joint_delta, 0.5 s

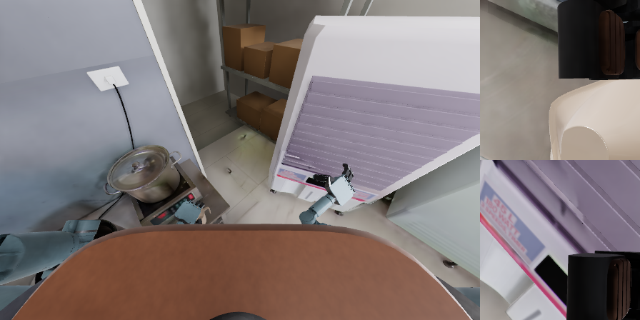R joints 111 -89 30 36 -67 -102 -15, 461 -458 310, 68 20 -71, -22 97 7, 145, tips -79 -43 124, -125 -204 92, -101 -217 86, -14 -81 62, 5 -92 53. L joints -105 -69 -2 74 69 -58 83, 313 273 108, -17 32 -93, 98 11 -15, 82, tips -71 65 113, -94 165 114, -66 167 113, -12 82 61, 8 92 53. Torso joints 27. Base. Camera 63 -2 929, 64 1 -77, 0 -100 -1

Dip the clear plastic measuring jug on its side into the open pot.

R500500500500500500500501i500500500m500500500 L511484464533449431566452t499500500i500500500m500500500r500500500l500500500 B500500500
